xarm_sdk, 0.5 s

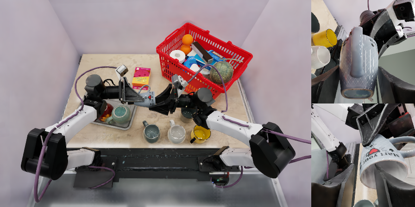R 198 23 290, 1 99 15, 97 2 -23, 34. L 226 68 282, 6 -100 0, -35 -2 94, 62. Camera -108 11 855, 48 0 -88, 0 -100 0
right.set_servo_cartesian([197.9, 23.4, 289.6, -56.8, -74.1, -32.8])
right.set_gripper_position(333)
left.set_servo_cartesian([225.7, 67.8, 282.3, 90.3, -20.5, 3.2])
left.set_gripper_position(612)

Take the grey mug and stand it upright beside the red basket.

right.set_servo_cartesian([196.9, 23.7, 290.0, -56.6, -74.1, -32.8])
right.set_gripper_position(0)
left.set_servo_cartesian([227.0, 67.7, 282.6, 90.2, -20.9, 3.6])
left.set_gripper_position(267)
